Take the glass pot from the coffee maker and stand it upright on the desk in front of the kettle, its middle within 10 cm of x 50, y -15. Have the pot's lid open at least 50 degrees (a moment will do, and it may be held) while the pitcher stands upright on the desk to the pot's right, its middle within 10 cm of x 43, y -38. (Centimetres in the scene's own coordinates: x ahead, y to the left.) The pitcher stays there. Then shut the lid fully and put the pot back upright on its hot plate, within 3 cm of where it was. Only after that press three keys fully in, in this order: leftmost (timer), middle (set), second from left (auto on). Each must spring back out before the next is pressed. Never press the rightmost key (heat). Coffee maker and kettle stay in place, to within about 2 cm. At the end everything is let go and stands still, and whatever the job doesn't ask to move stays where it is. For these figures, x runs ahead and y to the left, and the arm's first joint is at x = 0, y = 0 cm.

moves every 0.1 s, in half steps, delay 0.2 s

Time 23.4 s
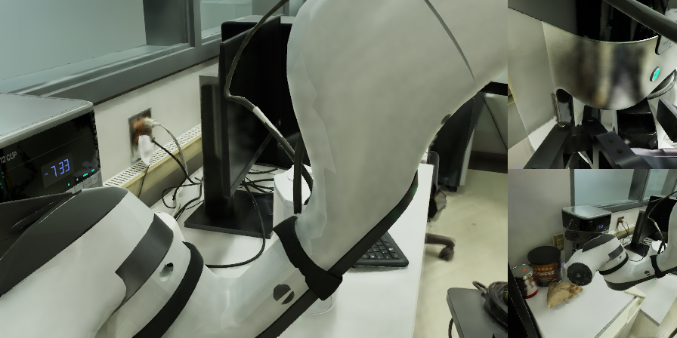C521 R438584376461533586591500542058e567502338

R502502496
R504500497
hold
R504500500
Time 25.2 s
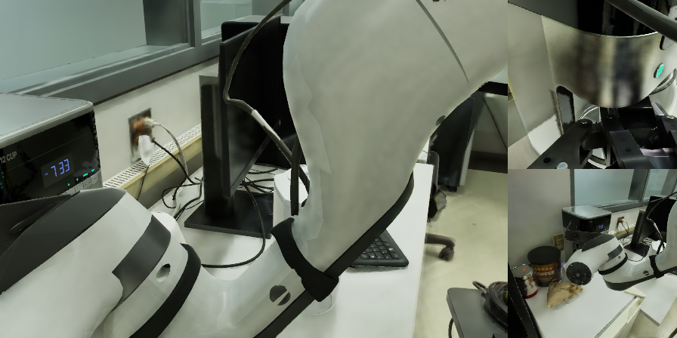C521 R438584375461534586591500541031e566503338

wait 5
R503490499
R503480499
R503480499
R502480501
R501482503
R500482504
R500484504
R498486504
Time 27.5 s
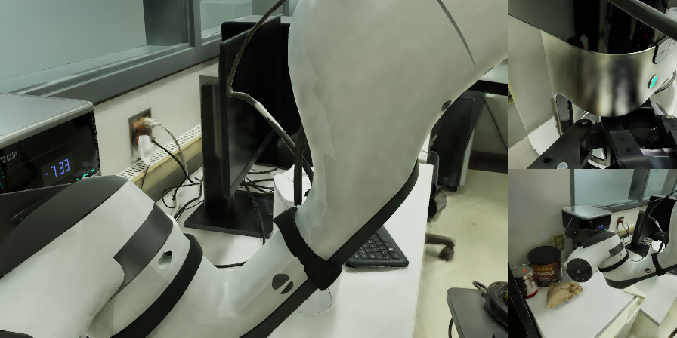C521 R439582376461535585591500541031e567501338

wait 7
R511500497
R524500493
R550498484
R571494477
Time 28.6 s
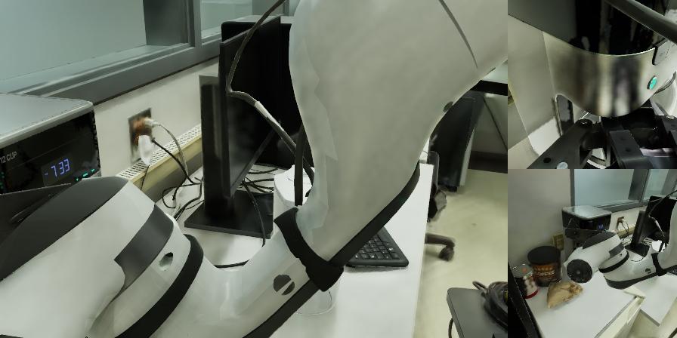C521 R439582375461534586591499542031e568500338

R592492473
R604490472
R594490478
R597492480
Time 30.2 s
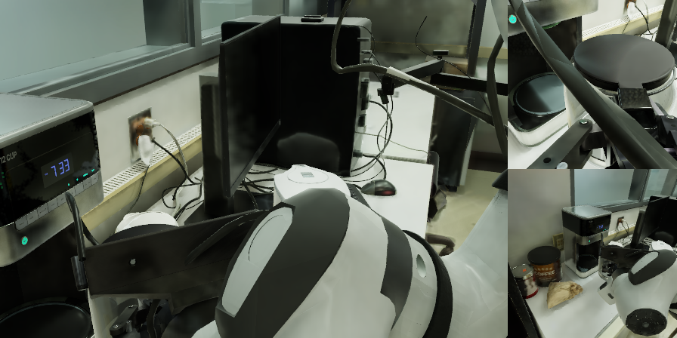C521 R483582366459532585590498544031e592477339

R574494544492490502490
R577496555492488502490
R563498543490492501490
R562502549490492501490
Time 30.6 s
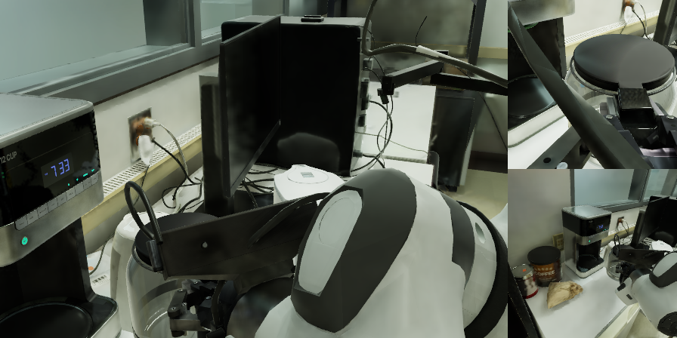C521 R493581373455531584588498548031e598472345

R557506554490490501490
R559510564490488501490
R548510554490492501490
R547512560488494501490
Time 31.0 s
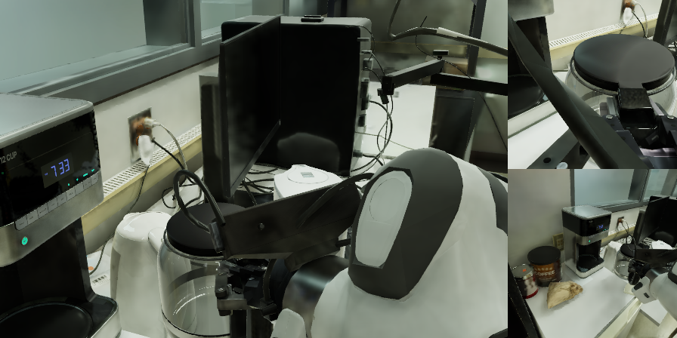C521 R501582381451530581585497553031e603468351

R541514563490494501490
R540518574490492501490
R533516561490494501490
R531520565490496501490
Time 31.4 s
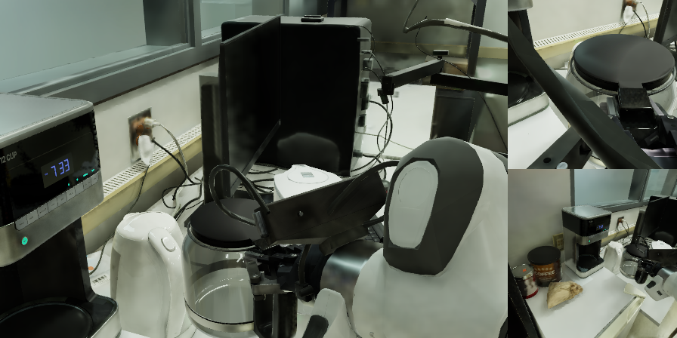C521 R508585391447531579582497557031e607465357

R527522567490496501490
R525528575492494502490
R520522563492498502490
R519538558493498501490
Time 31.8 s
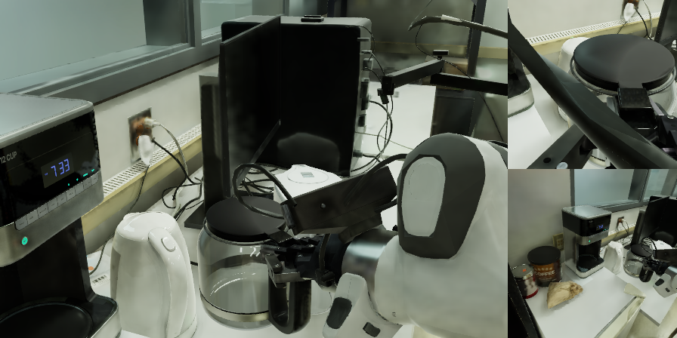C521 R512589401443532576580498560031e608465361

R514552553493500501490
R512570554493498501490
R508562548
R504576539
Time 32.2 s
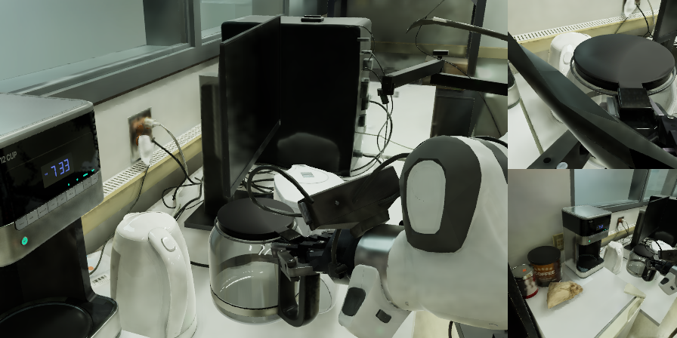C521 R516595409441533573577499563031e604466361

R498586529
R492600523
R485586519
R483594518
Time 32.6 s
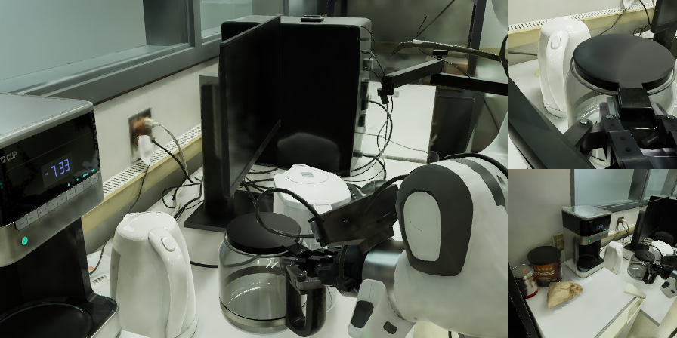C521 R518603412440533573577499564031e596470357

R485602519497506501490
R487598520497506501490
R490596522497506501490
R493592521497506501490
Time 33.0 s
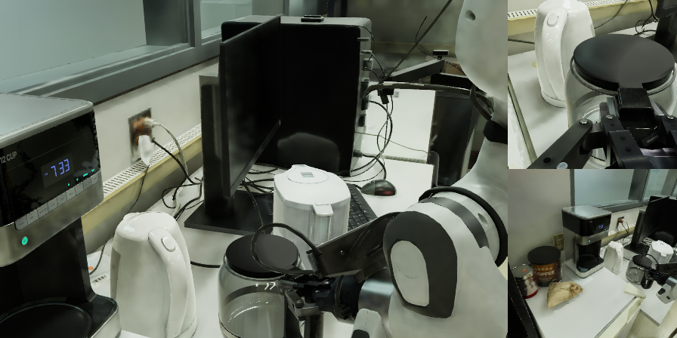C521 R517616413440533573577499564031e583480349

R494578519497506501490
R495568518496506503490
R495548518498506504526
R496530516498508504526
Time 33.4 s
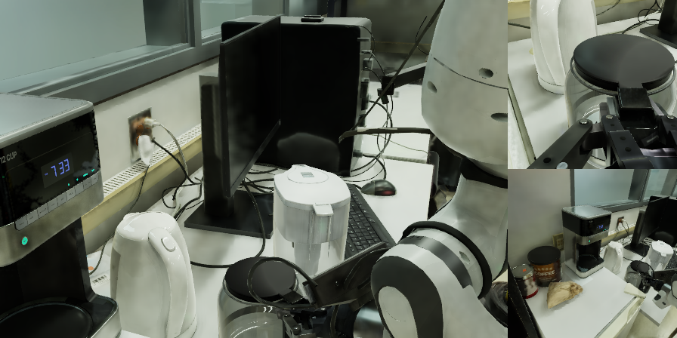C521 R517625413440534572576498565031e576487345

R498518517498508504526
R504518514495508502519
R511522513496508500510
R514522512494508499500
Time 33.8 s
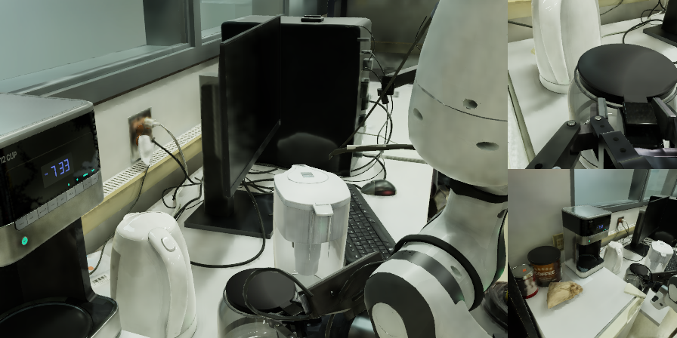C521 R515626414439532572576499565056e573490344

R513522509496508498500
R511520506496506498500
R505514503
R503510499
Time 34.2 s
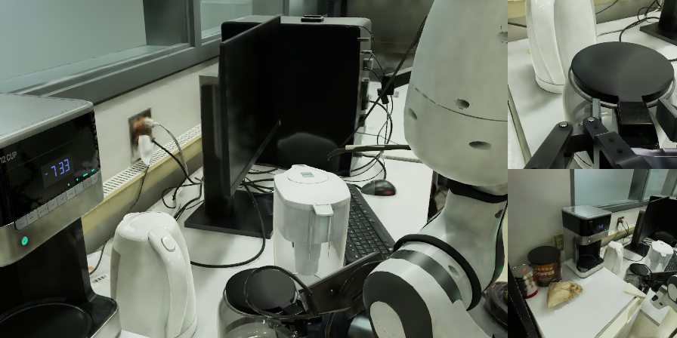C521 R516628416440533573577500563057e572491345

R503506499
R503504499
R506484497497502496500
R508464493494502494500
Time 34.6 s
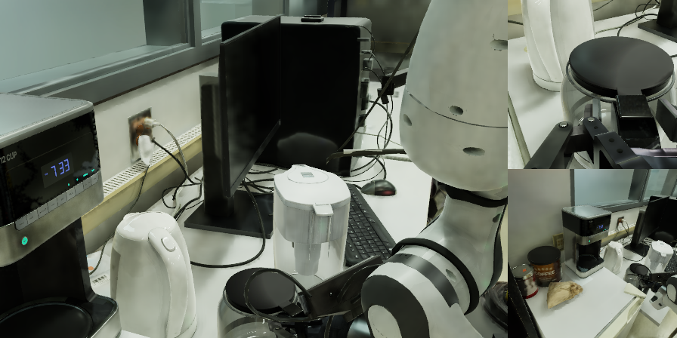C521 R516629415441534573578500562057e572491345

R511438488492500493500
R513414484491500491500
R518408480491498491500
R523410478491496491500
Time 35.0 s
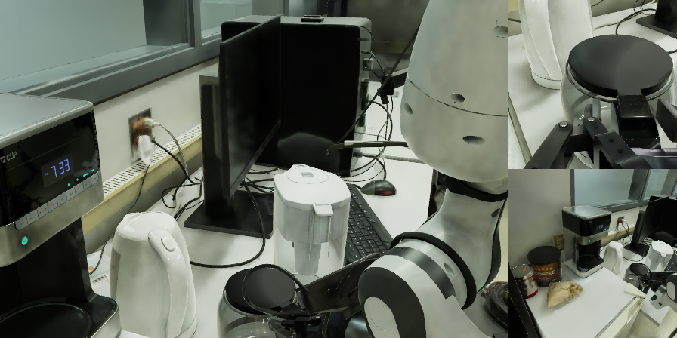C521 R516627415443537573579501561057e575488347

R522432480492496493500
R522452485496496495500
R518470487497494496500
R515480490500494496500
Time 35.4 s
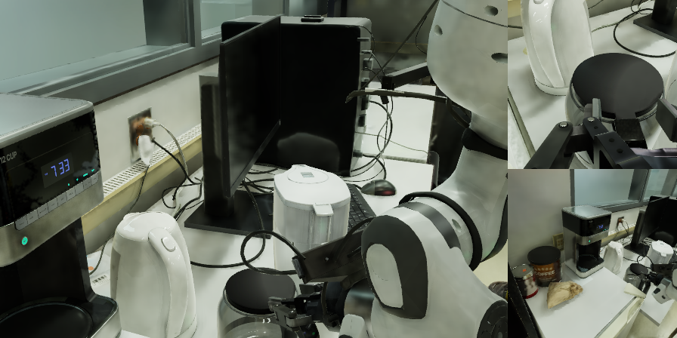C521 R517618414445541572580502560057e583479352

R512484491502494496500
R509484491502494496500
R507484492501494498500
R503486495
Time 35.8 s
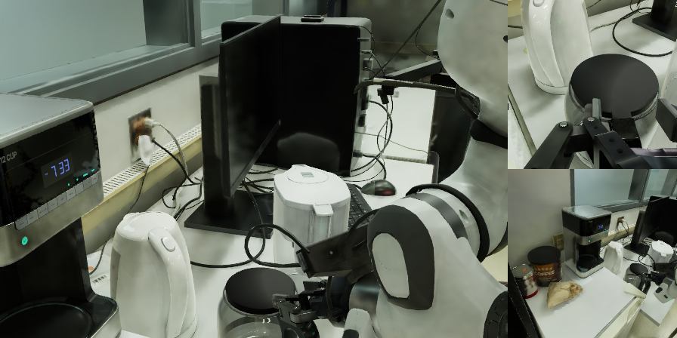C521 R518617413445542572580501560057e585477353

R501490498
R500494500
hold
hold
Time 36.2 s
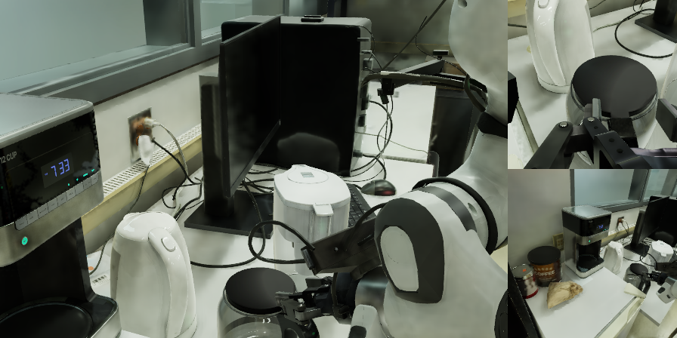C521 R519615412444542571578501562057e588475354

R497504501
R497504501
R497504501
R497504501
R497504501
R497504501
R497504501
R497510496500498500460
R496518491500494500460
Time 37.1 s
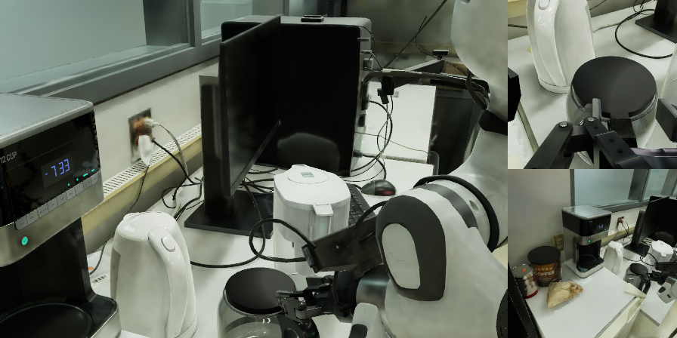C521 R519615412444542571578501562057e588475354

R495516493500494500460
R497514494499496502460
R495520497499500502465
R494526499498500504476
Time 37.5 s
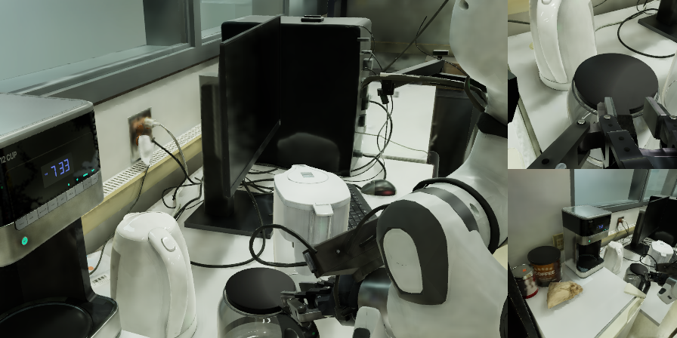C521 R519616412442543570577499564024e587476353

R491526500500500504485
R490528501500500504495
R489528503
R488526505
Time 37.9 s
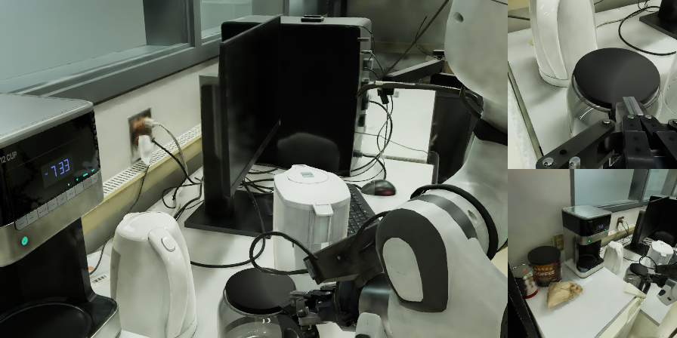C521 R519619412442543569577499564000e585477352

R488520505
R490520506
R489522508
R491524509
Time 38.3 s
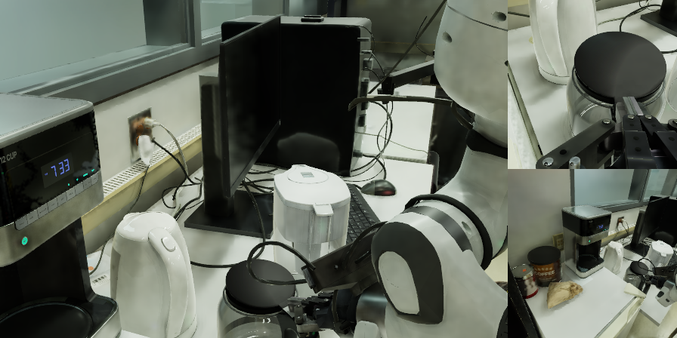C521 R518621412442543570576499565000e582480350

R492522507
R493518508
R494514506
R494510506
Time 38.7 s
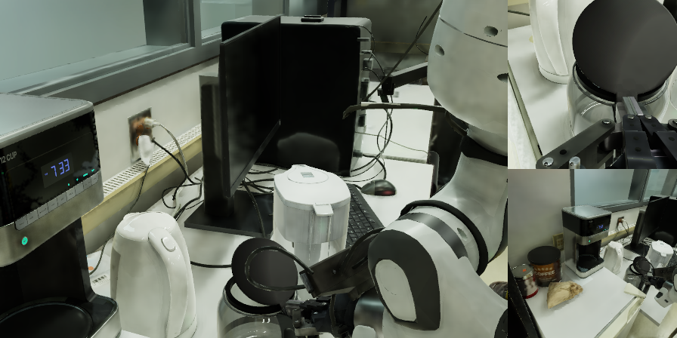C521 R518623412442542569576498565000e580482349

R494508506
R495506504
R495506504
R497504505
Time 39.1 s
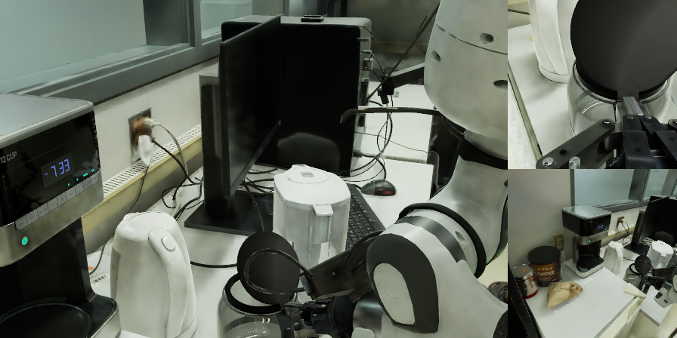C521 R518624412442542569576499565000e579482349

hold
hold
hold
hold
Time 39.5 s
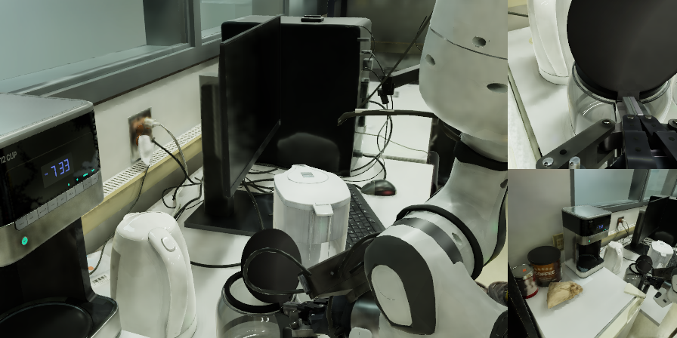C521 R517624413441542570577501564000e579483350

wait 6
R505494496
R507488492
R507480490
R511472488
R512464486
R512456486
R509456487499500497540
R510460490501502498540
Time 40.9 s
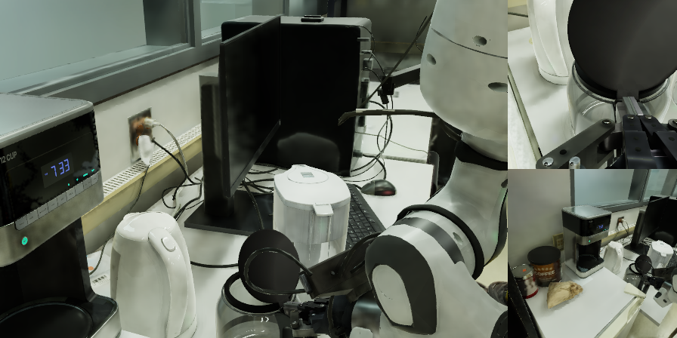C521 R517624413441542569577501564000e579482350

R510464494501502498540
R512470495501502498540
R513474498501502498535
R513476498501502498526
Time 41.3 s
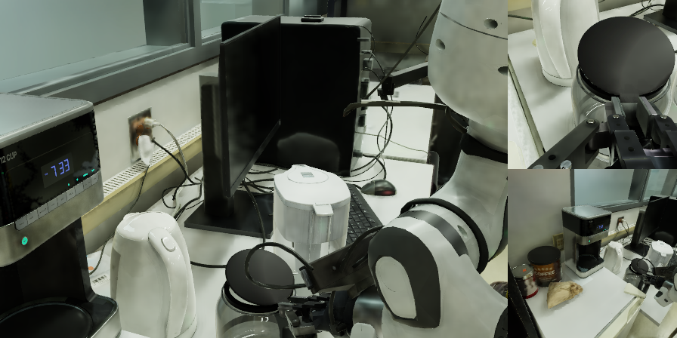C521 R517621412441542569576501565031e581480351

R509478496501502498517
R507482495498502499507
R503488495
R501496498
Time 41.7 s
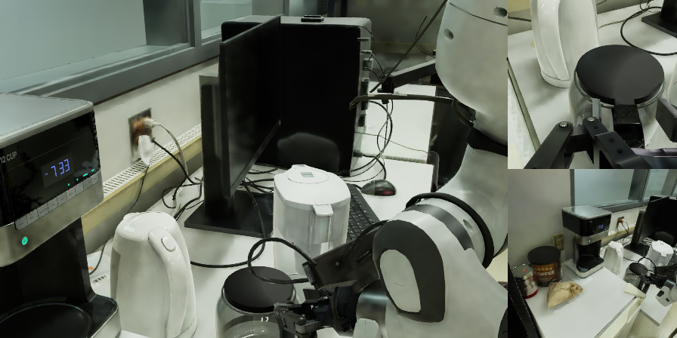C521 R518619412441542569576500564057e583478352

hold
R499504502
R499506502
R499506502
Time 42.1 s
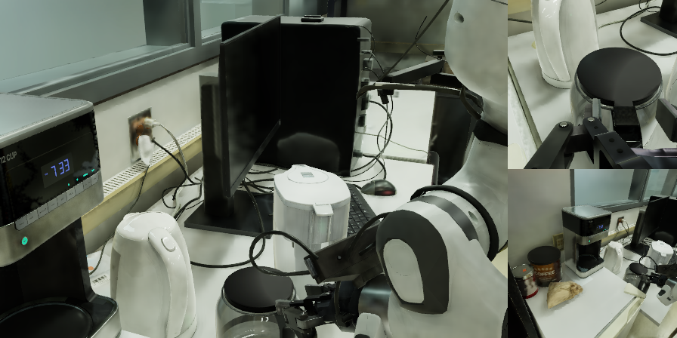C521 R519618411442543569577501564057e585477352

R498506504
R493520510505500503500
R488532514507500504500
R485534515509500505500
R481538515509500509500
R478538511508500511500
R479536509506500510500
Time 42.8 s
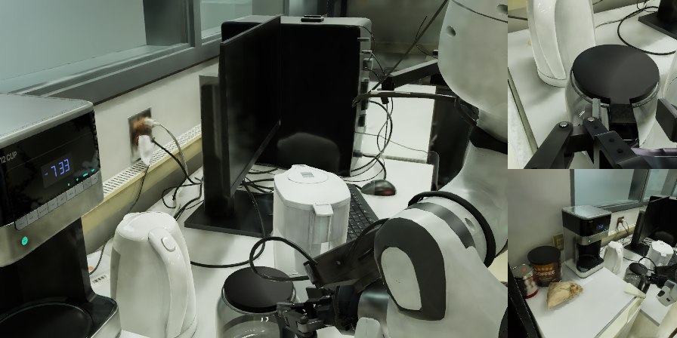C521 R519621413442541571577499564057e582480350

R479534509506500510500
R480528507504498509500
R482526508504498509500
R482526508504500509500
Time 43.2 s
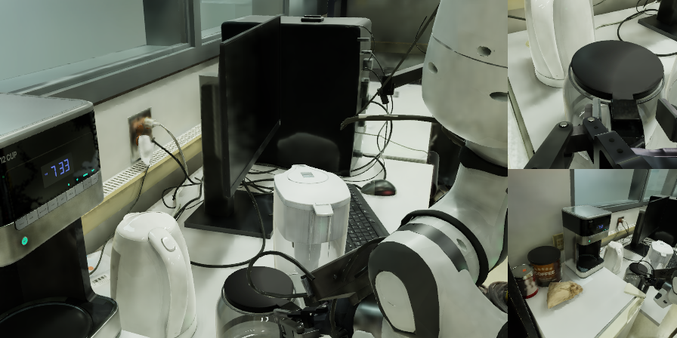C521 R518624414442538572577498564057e577485348

R482524508504500509500
R483520507504500509500
R486516504502500508500
R489514503501500507500
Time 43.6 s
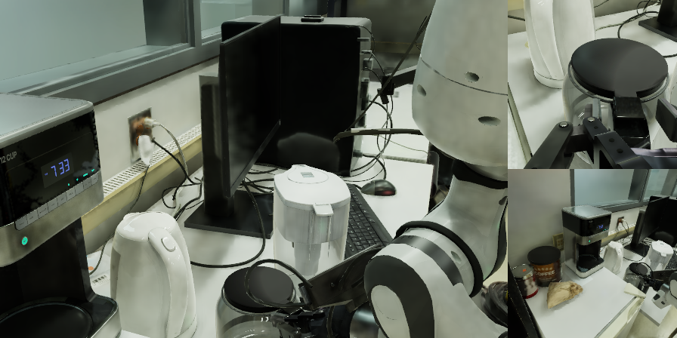C521 R517626415441537572577498564057e575488346

R490510501501500507500
R490508501501500507500
R490508501501500507500
R493508501499498506500
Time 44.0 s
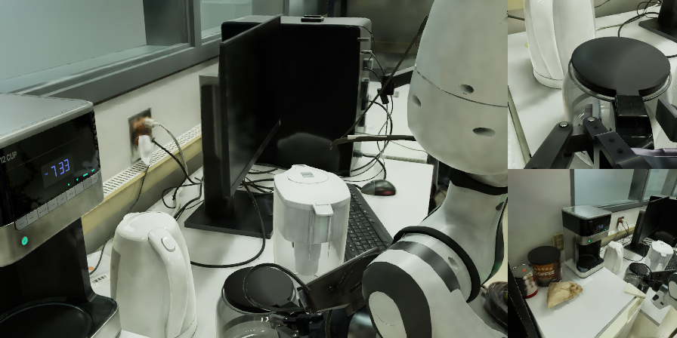C521 R516627415441536572577498564057e574489345

R496508503
R497504501
hold
R496500498
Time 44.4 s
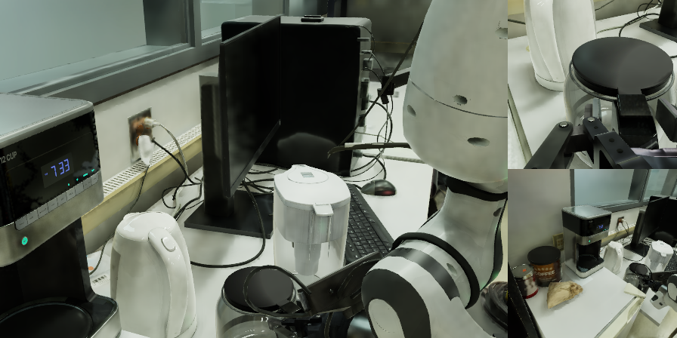C521 R516628415440534573577500563057e573490345

R496498498
hold
hold
hold
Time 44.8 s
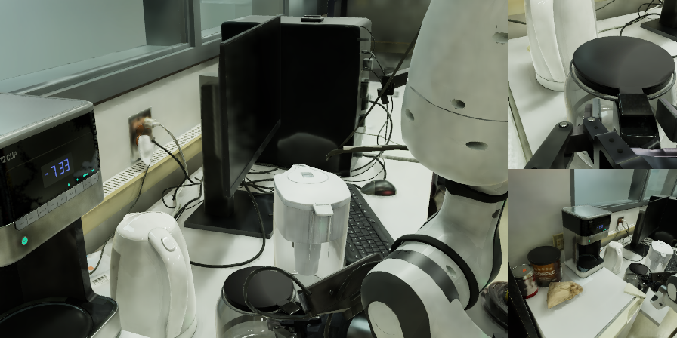C521 R515628415440534572577500564057e572491345

hold
hold
hold
R502498501500502500460
